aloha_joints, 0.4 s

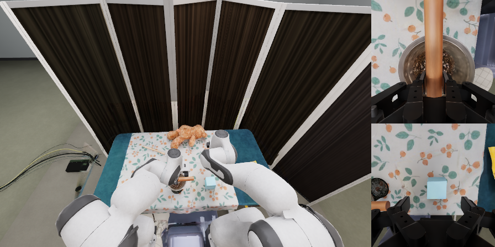R joints 15 -30 -8 -157 -5 127 -35, 354 -204 240, -1 0 -100, 2 -100 0, 85. L joints -6 -22 -33 -161 -17 141 19, 296 43 166, 1 2 -100, -100 -5 -1, 25. Camera -120 -7 1131, 70 -2 -71, -2 -100 1
[-0.099, -0.390, -0.574, -2.815, -0.300, 2.459, 0.335, 0.29, 0.262, -0.519, -0.138, -2.741, -0.082, 2.218, -0.615, 1.00]

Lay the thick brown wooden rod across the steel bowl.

[-0.098, -0.382, -0.575, -2.815, -0.300, 2.467, 0.331, 0.64, 0.262, -0.519, -0.138, -2.741, -0.082, 2.218, -0.615, 1.00]
